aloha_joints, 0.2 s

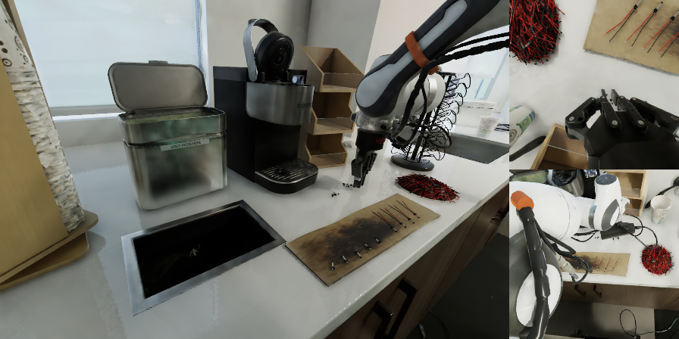R joints 5 22 -18 -119 10 140 -31, 574 -129 22, 0 -1 -100, -19 98 -1, 20. Camera 262 484 331, 74 -53 -42, -56 -83 4
[0.094, 0.386, -0.321, -2.070, 0.169, 2.437, -0.534, 0.23]

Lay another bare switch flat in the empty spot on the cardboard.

[0.093, 0.406, -0.320, -2.062, 0.184, 2.449, -0.509, 0.24]
